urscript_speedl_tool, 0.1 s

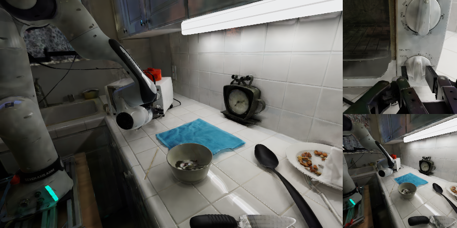R -110 332 886, 24 25 94, 97 -1 -25, 31. Camera 395, -3 38 92, 100 8 0

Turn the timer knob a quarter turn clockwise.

speedl(in_tool([0.000, 0.000, 0.000, 0.00, 0.00, 0.00]), a=5)
rq_move(161)
